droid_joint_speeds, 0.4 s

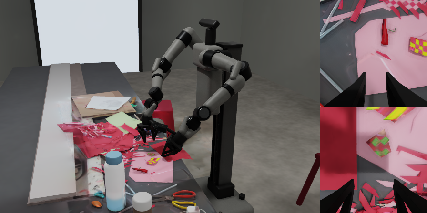R joints -48 -17 -73 -58 -10 51 -58, 424 186 73, -3 13 -99, 98 18 0, 52. L joints -8 90 -23 -96 58 10 -33, 441 457 129, 56 -32 -77, -50 -87 0, 26. Camera 913 1701 841, -32 -88 -34, -94 34 0

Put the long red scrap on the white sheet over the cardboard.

[-0.19, 0.07, -0.25, -0.01, -0.17, -0.50, -0.23, 0.41, 0.00, 0.00, 0.00, 0.00, 0.00, 0.00, 0.00, 0.69]
